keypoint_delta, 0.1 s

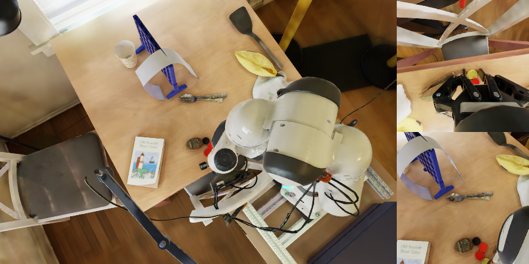R 60 1224 167, -5 99 13, -93 0 -37, 45. Camera 1236, -1 97 23, 100 1 0

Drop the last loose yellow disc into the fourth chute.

R498508500462501484537501514
